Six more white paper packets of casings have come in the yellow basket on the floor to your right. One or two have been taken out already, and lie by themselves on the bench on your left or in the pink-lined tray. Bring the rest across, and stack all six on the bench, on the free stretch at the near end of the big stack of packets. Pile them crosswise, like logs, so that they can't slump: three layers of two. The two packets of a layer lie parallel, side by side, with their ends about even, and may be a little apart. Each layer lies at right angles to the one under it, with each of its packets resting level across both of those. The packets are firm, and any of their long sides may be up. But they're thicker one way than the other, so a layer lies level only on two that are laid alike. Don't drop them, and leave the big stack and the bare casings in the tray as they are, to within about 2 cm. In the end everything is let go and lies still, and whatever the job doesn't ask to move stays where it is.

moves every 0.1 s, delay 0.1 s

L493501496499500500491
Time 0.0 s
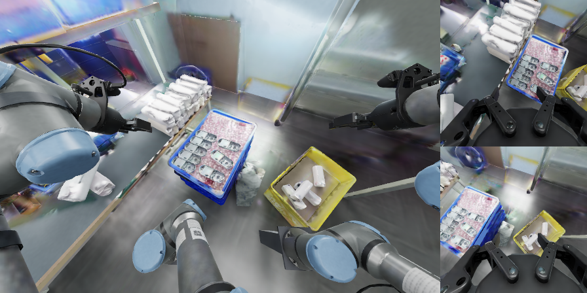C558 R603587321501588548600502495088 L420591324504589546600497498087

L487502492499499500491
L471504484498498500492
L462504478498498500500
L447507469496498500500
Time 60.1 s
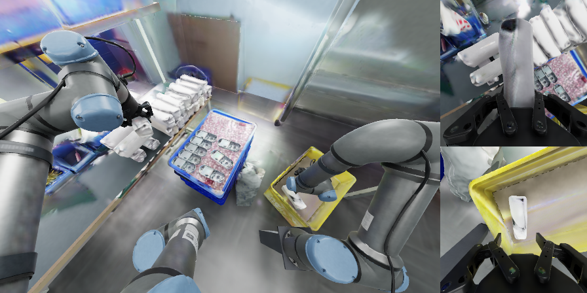C558 R639745298507599485592500539081 L404600344482596523577500564055

R506509494499495500500 L442504529500469500490
R503504497 L450504525500474500490
L466503517499482500490
L476503512499487500490
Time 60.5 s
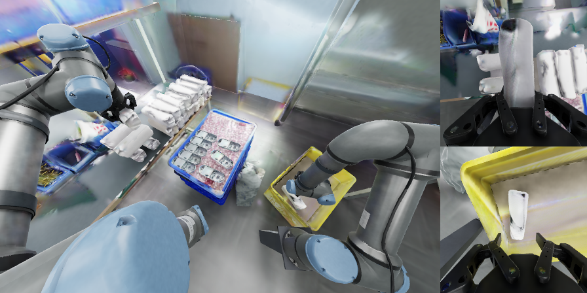C558 R641748296507598484590500543081 L386601354475596515551500586055

L489502505500494500490
L495501503
hold
hold
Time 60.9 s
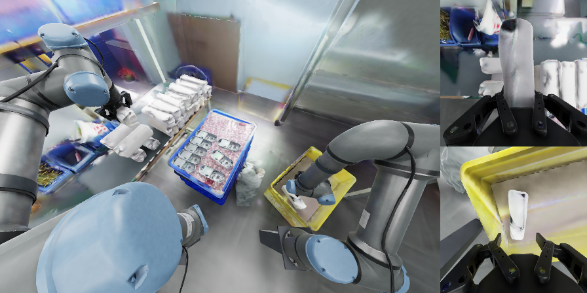C558 R641748296507598484590500543081 L383602355474596514546500589055

hold
R499507503500500500505 L500507500
R498514505500500500505 L500513500
R497530511 L500524500
R496540514500501500500 L500527500
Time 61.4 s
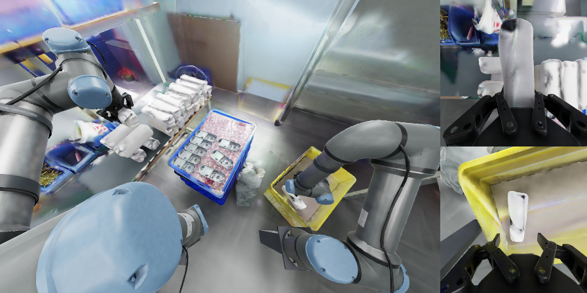C558 R640752298508598484590500543087 L383605355474596514546499589055

R496549514 L500526500
R496551511 L500520500
R497550506 L500516500
R498548502 L500514500
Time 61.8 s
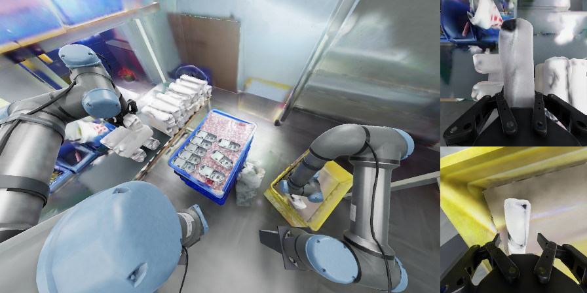C558 R639768303508598484591500542087 L383612355474596514546499589055

R499539499 L500509500499501500514
R500533499 L500505500499501500511
R500524499 L500502500499500500511
R499521499 L500501500500500500507
